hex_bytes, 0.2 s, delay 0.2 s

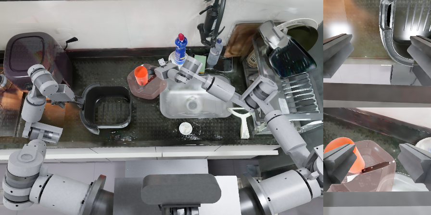R -28 1126 641, -33 73 60, 90 5 44, 61. L -436 1093 399, 1 100 -1, 100 -1 0, 74. Camera 1298, 0 94 34, 100 0 0

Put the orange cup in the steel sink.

7FC7A682E8188247BC293800800800800800800013
